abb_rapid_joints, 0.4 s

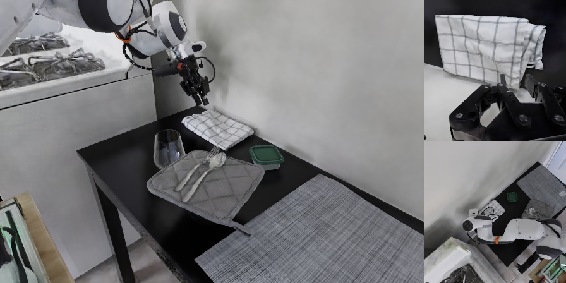R joints 25 58 9 -65 -36 117 43, 706 305 73, 20 -35 -92, -3 93 -36, 35. Camera 111 -406 510, 56 62 -55, 75 -66 2
MoveAbsJ [24.6,57.5,8.8,-64.7,-36.4,116.8,43.2], vmax, fine, tool0;
g_MoveTo 35.1;

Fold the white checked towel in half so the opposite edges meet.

MoveAbsJ [24.3,58.8,8.5,-65.2,-36.7,119.5,44.2], vmax, fine, tool0;
g_MoveTo 35.4;
